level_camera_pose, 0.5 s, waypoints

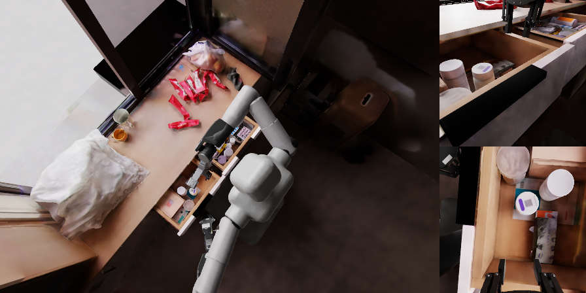R -92 1347 210, -13 96 -27, -84 4 54, 39. L -78 1459 16, -16 47 87, 98 0 18, 0. Camera 1534, 0 96 27, 100 0 0
R477837303487596473416504554039 L481865254484547587598500518000

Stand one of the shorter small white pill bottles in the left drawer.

R507839340492595471412507547038 L481865254485547587598500518000
